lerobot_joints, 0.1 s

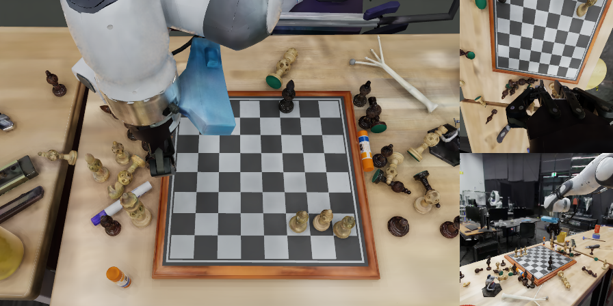R joints -13 15 -7 -106 5 121 60, 586 -203 134, 0 3 -100, 99 14 0, 31. Camera 862 -104 693, -45 0 -89, 0 100 -1
{"j1.pos": -13.1, "j2.pos": 14.9, "j3.pos": -7.2, "j4.pos": -105.9, "j5.pos": 4.6, "j6.pos": 120.8, "j7.pos": 59.7, "grip.pos": 36}

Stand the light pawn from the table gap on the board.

{"j1.pos": -15.6, "j2.pos": 16.3, "j3.pos": -8.3, "j4.pos": -104.1, "j5.pos": 5.8, "j6.pos": 120.3, "j7.pos": 55.7, "grip.pos": 37}
